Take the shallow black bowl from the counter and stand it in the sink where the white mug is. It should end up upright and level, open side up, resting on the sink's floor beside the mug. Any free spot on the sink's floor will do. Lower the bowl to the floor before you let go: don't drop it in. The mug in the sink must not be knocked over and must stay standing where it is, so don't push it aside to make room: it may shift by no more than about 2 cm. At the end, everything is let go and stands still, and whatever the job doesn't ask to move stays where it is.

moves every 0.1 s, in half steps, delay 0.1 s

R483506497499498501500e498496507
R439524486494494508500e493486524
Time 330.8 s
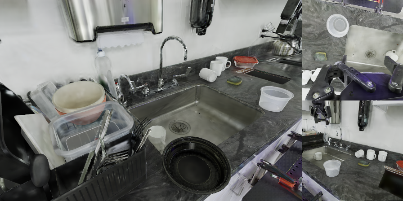C531 R606525390490599508425498434086e677462284

R379552467487488515500e482472548
R314584441478484524500e468458576
R272614412471484525500e448448601
R330592431477490517500e452458583
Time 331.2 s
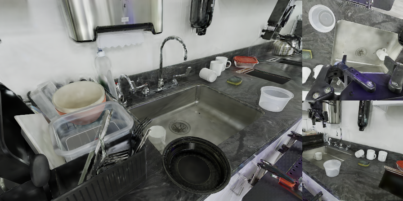C531 R589531384481598502430488429086e676459289

R329604413473494515500e437458590
R327616392469498517500e424462591
R322634360464504518500e410466596
R342650347466506511500e398472593
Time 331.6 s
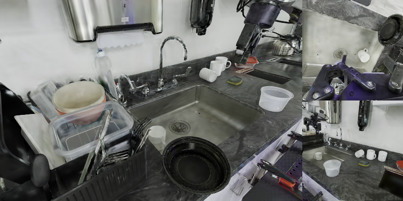C531 R562547368472595487436471429086e668454301

R377646357470510504500e396480579
R415624384476512498500e406488561
R447586423484512498500e429494541
R469546463490510498500e459498523
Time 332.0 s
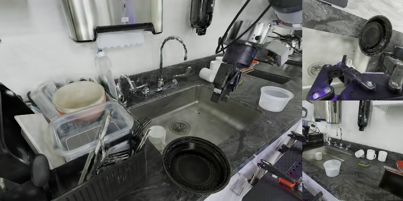C531 R546566348469591474436460435086e656450312

R482516487496508501500
R487500498497508503500
R489494500497506503500
R490494498
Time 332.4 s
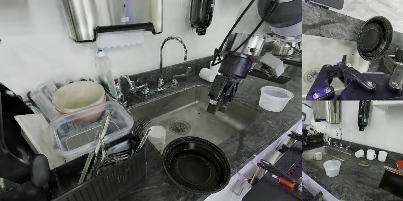C531 R543573343469591472434459438086e651450315

R492494497
R493494498
R493494498
R494496500
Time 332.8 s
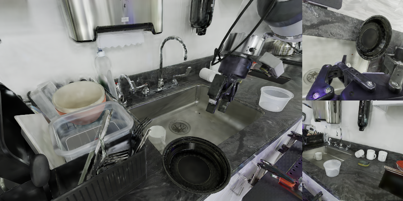C531 R542572343468591472433457439086e651450315

R496498499
hold
hold
hold
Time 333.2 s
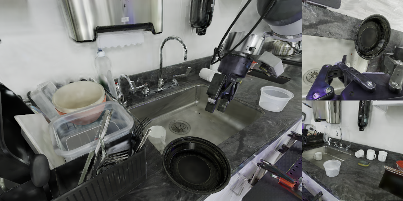C531 R542572343468590472433457440086e651450315

hold
R504530490500500500460
R506558480500500500460
R510580473501498499460
R512596469501496499471
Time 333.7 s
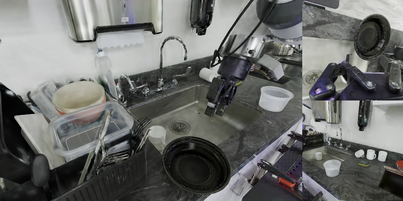C531 R541573342467590472432456441072e650450315

R510594473501496499481
R507584479503496500491
R507570485503494500500
R503556489503494500500
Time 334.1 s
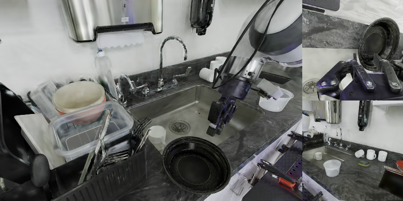C531 R542587337467590472431457441043e642451319

R500544492503494500500
R496536496
R493530496
R490526498
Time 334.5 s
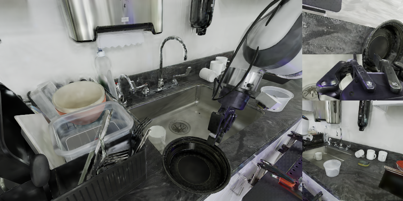C531 R542593335468591472431457441043e636452320

R490524498
R490524498
R490524498
R493518498
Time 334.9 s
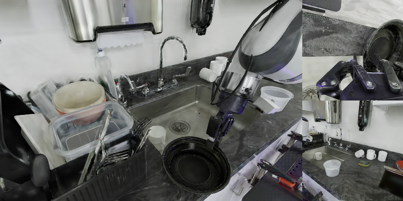C531 R542596334468591472431457441043e633453322

R494514500
R496508501
R497506503
R497504503
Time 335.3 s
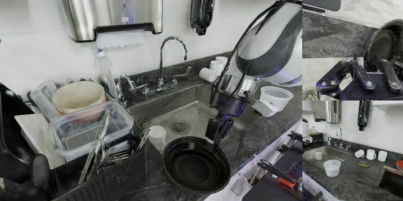C531 R541597334468591472431458441043e631453322

R497504503
R497504503
R499504501
hold
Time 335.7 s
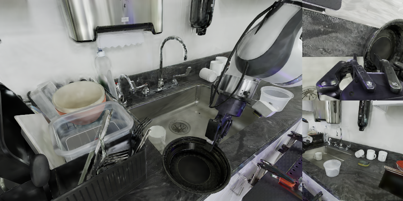C531 R541597334468591472433457439043e631453322

hold
hold
hold
hold
R500498500500500500460
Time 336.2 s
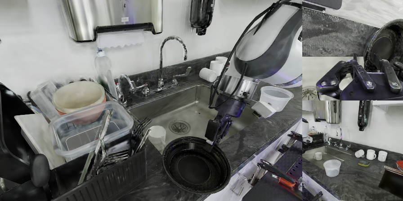C531 R541598334468591472433458439043e630453323

R501498501500500500460
R501498501500500500460
R501498501500500500471
R501498501500500500480
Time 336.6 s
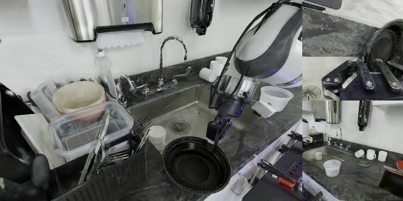C531 R541598334468591472433457439019e630453323

R501500501500500500487
R503500500500500500488
R503500500500500500488
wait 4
R506474506
R507448510
R514420528
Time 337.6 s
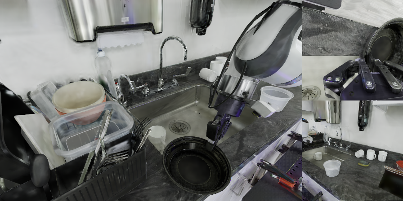C531 R540597334468590472433457439012e631453322

R523398541
R526416533
R529442519
R527470502
